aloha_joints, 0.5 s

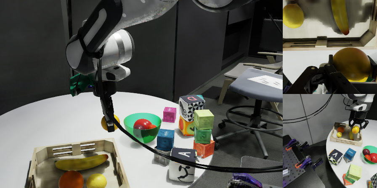R joints 19 42 -40 -101 28 127 116, 613 -188 152, -8 -4 -100, 54 -84 -1, 56. Camera 234 547 570, 32 -88 -35, -94 -34 0
[0.333, 0.738, -0.697, -1.759, 0.491, 2.222, 2.023, 0.64]

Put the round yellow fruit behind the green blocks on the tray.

[0.350, 0.839, -0.636, -1.611, 0.539, 2.207, 2.161, 0.19]
